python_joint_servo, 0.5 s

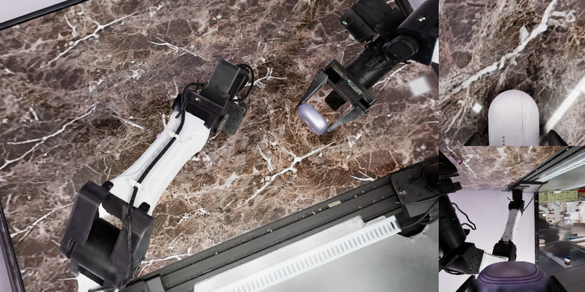R joints 28 93 64 -52 -70 101, 210 -133 194, -33 88 -33, -94 -34 3, 64. L joints -51 132 99 -36 0 1, 332 -7 17, 23 -28 -93, -78 -62 0, 60. Camera 126 91 766, 17 -7 -98, -37 -93 0
right.servo_j([0.484, 1.622, 1.116, -0.912, -1.220, 1.763])
right.gripper.move(0.064)
left.servo_j([-0.888, 2.296, 1.736, -0.630, -0.005, 0.019])
left.gripper.move(0.060)

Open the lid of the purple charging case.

right.servo_j([0.484, 1.622, 1.116, -0.912, -1.215, 1.763])
right.gripper.move(0.060)
left.servo_j([-0.964, 1.939, 1.394, -0.355, 0.031, 0.020])
